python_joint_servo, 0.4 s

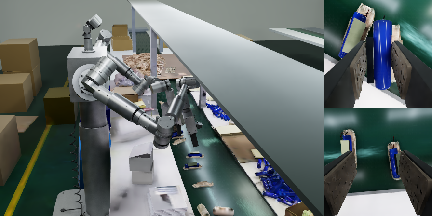R joints 139 -59 -114 -106 59 106 63, 438 -295 120, 26 -3 -97, -9 -100 0, 43. L joints 22 117 -41 -66 -34 105 -115, 406 -30 58, 21 14 -97, 54 -84 0, 24. Camera 70 -1768 842, 13 93 -34, 99 -14 0
right.servo_j([2.424, -1.029, -1.995, -1.854, 1.024, 1.846, 1.095])
right.gripper.move(0.043)
left.servo_j([0.380, 2.044, -0.720, -1.155, -0.586, 1.840, -2.010])
left.gripper.move(0.024)

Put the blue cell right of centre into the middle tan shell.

right.servo_j([2.425, -1.027, -1.992, -1.848, 1.029, 1.843, 1.087])
left.servo_j([0.381, 2.048, -0.703, -1.172, -0.595, 1.860, -2.089])
left.gripper.move(0.019)
